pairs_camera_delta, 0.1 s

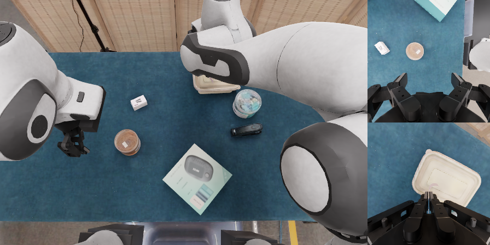R 90 -181 821, 1 35 94, 88 -45 16, 3. L -241 28 578, 1 41 91, -6 91 -41, 85. Camera 849, 0 -36 -93

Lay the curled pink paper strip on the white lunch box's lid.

R: position x=+27 y=-21 z=+31 rotation rx=-0.8 ry=-0.1 rz=-0.2 grip=-3
